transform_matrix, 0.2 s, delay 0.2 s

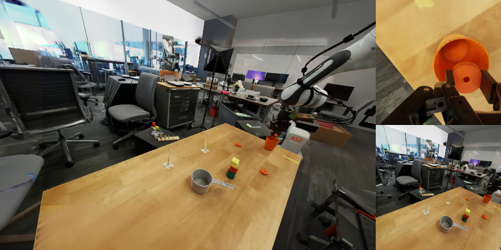R 515 -360 123, 2 -1 -100, 50 86 0, 36. Camera 385 557 452, 66 -61 -44, -63 -77 12
matrix: -0.863 0.504 0.022 0.515 0.504 0.864 -0.014 -0.360 -0.026 -0.001 -1.000 0.123; gripper: 0.036

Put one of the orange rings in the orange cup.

matrix: -0.868 0.497 -0.002 0.512 0.497 0.868 0.004 -0.357 0.003 0.003 -1.000 0.119; gripper: 0.000
